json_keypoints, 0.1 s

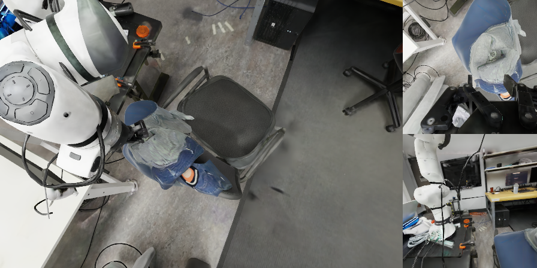R 467 -351 374, 1 0 -100, 69 73 0, 59. Camera 680 -360 930, -8 19 -98, 93 38 -1
{"arm": {"points": [466.1, -351.1, 494.0, 439.6, -379.9, 373.8, 494.0, -322.2, 374.2]}}

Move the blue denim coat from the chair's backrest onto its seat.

{"arm": {"points": [464.7, -349.8, 487.4, 437.8, -378.8, 367.2, 492.7, -320.5, 367.5]}}
